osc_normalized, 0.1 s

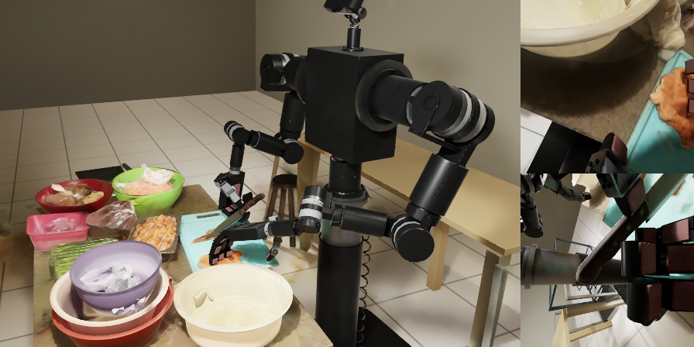R 313 -302 97, 58 65 -50, -61 -6 -79, 0, tips -18 94 159, -26 127 155, -16 94 83, -13 113 60. L 413 22 67, -52 -60 -60, -84 24 48, 117, tips -35 -91 164, 57 -215 209, 53 -241 183, 46 -262 153. Base. Camera 1063 1359 926, -42 -84 -34, -90 44 0

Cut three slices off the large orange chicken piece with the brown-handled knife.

[-0.007, -0.130, -0.002, 0.001, -0.001, 0.117, 1.00, 0.000, 0.000, 0.000, 0.000, 0.000, 0.000, 0.000, 0.000, 0.000, 0.000, 0.000, 0.000, 0.000, 0.000, 0.000, 0.000, 0.000, 0.000, -0.92, 0.000, 0.000, 0.000, 0.000, 0.000, 0.000, 0.000, 0.000, 0.000, 0.000, 0.000, 0.000, 0.000, 0.000, 0.000]
